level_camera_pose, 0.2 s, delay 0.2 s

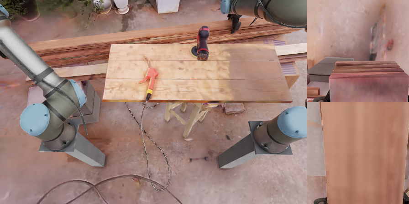R 499 942 1026, 0 100 -1, 13 -1 -99, 78. L -932 946 837, 1 100 -1, -13 1 99, 78. Camera 1595, -2 89 45, 100 2 0
R625735507500600499513499401078 L267736459501600499487501599078

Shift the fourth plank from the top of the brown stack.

R625735507500600500513500401064 L267736460500600500487500599064
